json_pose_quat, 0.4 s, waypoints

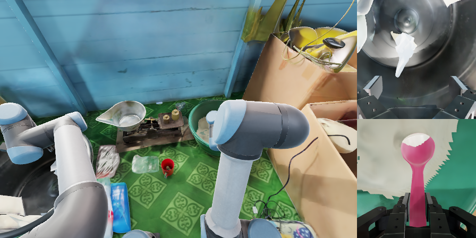R 524 -299 164, 7 -57 -82, 10 -82 57, 19. L 376 678 362, 15 31 -94, 5 94 33, 85. Camera -43 71 1008, 66 -4 -75, -4 -100 1
{"right": {"position": [0.524, -0.299, 0.164], "rotation": [0.298, 0.953, 0.060, 0.020], "gripper": 0.019}, "left": {"position": [0.376, 0.678, 0.362], "rotation": [0.069, 0.039, 0.983, 0.163], "gripper": 0.085}}

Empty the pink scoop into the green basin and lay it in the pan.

{"right": {"position": [0.526, -0.299, 0.168], "rotation": [0.299, 0.952, 0.059, 0.024], "gripper": 0.000}}
